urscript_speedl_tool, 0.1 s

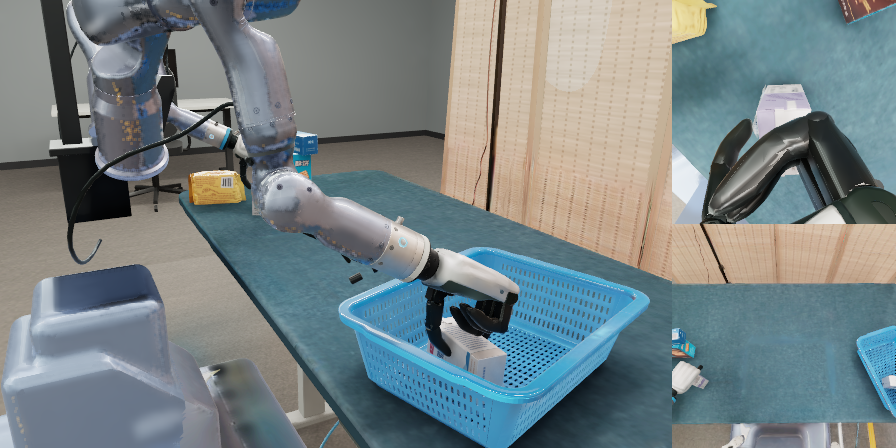R 158 361 618, -9 97 23, 92 -1 39, 39, tips -19 93 118, -34 127 135, -34 78 85, -46 79 69, -62 78 62. L -195 344 1409, 0 100 0, 100 0 -7, 64, tips 23 88 124, 39 140 134, 37 79 83, 48 81 66, 63 82 57. Camera 414, 0 30 95, 100 0 0

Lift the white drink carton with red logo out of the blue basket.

speedl(in_tool([0.012, 0.000, 0.002, -0.01, 0.03, 0.03]), a=5) # right
rq_move(255) # right
set_thumb([0.000, 0.000, 0.000]) # right
set_index([0.000, 0.000, 0.000]) # right
set_middle([0.000, 0.000, 0.000]) # right
set_ring([0.000, 0.000, 0.000]) # right
set_little([0.000, 0.000, 0.000]) # right
speedl(in_tool([0.000, 0.000, 0.000, 0.00, 0.00, 0.00]), a=5) # left
rq_move(74) # left
set_thumb([0.000, 0.000, 0.000]) # left
set_index([0.000, 0.000, 0.000]) # left
set_middle([0.000, 0.000, 0.000]) # left
set_ring([0.000, 0.000, 0.000]) # left
set_little([0.000, 0.000, 0.000]) # left
